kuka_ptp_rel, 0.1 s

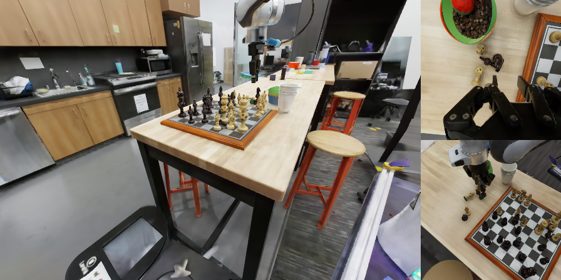R joints -22 34 -6 -72 1 105 -48, 639 -323 129, -7 -1 -100, -35 94 1, 42. Camera 152 424 271, 65 -58 -49, -67 -74 -3

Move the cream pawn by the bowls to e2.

PTP_REL {A1 -1.01, A2 0.16, A3 0.23, A4 -0.14, A5 -1.11, A6 0.72, A7 -5.56}
GRIP(42.7)
